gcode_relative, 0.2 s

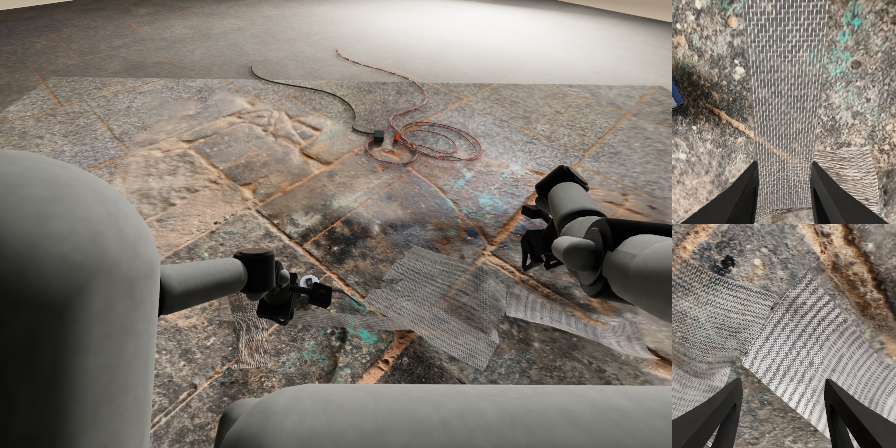R 527 -412 146, 0 0 -100, 9 -100 0, 51. L 428 165 87, 0 -5 -100, -100 9 0, 32. Base. Camera 62 62 755, 70 -1 -72, 0 -100 2

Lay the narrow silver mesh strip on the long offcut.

T1 G91 G1 X0.0 Y0.0 Z0.0 A0.0 B0.0 C0.0 S51.8
T2 G91 G1 X-6.4 Y20.6 Z0.6 A-0.5 B-0.4 C7.9 S26.6
